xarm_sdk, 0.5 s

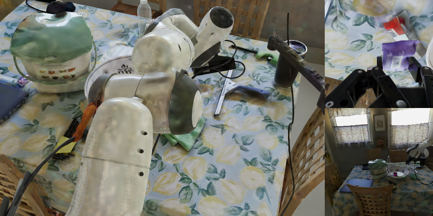R 627 -605 126, 51 -13 -85, 24 97 0, 44. Camera -213 -7 966, 60 -33 -73, -49 -87 -1
arm.set_servo_cartesian([626.5, -605.3, 125.7, -179.8, 31.6, 166.3])
arm.set_gripper_position(431)

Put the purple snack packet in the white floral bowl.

arm.set_servo_cartesian([664.8, -446.5, 79.6, -179.8, 29.6, 164.2])
arm.set_gripper_position(44)
